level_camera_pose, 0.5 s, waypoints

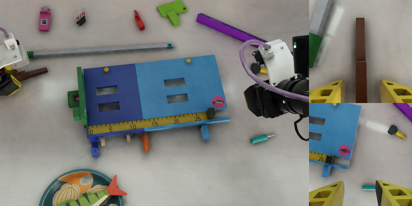R 240 681 327, -19 87 46, 93 1 37, 34. L -308 840 434, 46 87 19, 38 0 -93, 37. Camera 859, 4 91 41, 100 -4 0
R560670332481587546593501537034 L423710358546587519538500407037

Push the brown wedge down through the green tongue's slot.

L424710359546587518539499408000
